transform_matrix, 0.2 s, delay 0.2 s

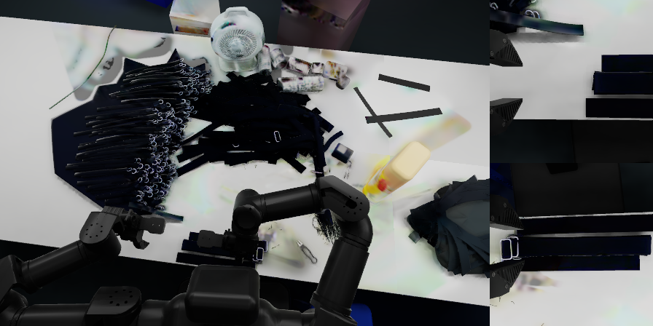R 220 -33 153, -1 0 -100, 100 -9 -1, 42. L 256 315 111, 0 -1 -100, -100 9 0, 42. Camera 79 -48 1267, 39 1 -92, 5 -100 1
right matrix: 0.090 0.996 -0.006 0.220 0.996 -0.090 0.000 -0.033 -0.001 -0.006 -1.000 0.153; gripper: 0.042
left matrix: -0.090 -0.996 0.001 0.256 -0.996 0.090 -0.009 0.315 0.009 -0.001 -1.000 0.111; gripper: 0.042

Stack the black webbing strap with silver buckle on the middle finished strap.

done
